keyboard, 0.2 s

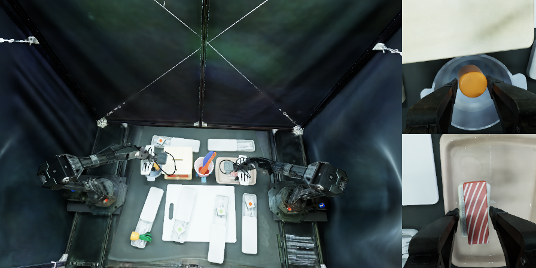R 208 1191 330, -28 96 1, 3 -1 100, 37. L -218 1164 369, 29 96 -1, -8 1 -100, 36. Camera 1234, 2 90 43, 100 -2 0

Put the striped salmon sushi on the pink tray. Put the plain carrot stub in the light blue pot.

R> f4 x11 L> f6 x15
